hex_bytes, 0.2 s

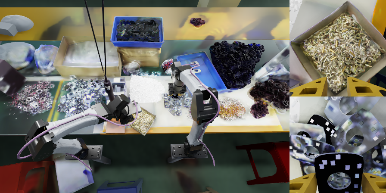R 204 875 471, 0 100 -1, 100 0 2, 41. L -63 829 304, 52 83 20, 36 0 -93, 16. Camera 952, 1 89 46, 100 -1 0

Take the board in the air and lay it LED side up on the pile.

803805846800800800B02800800800800800800D79
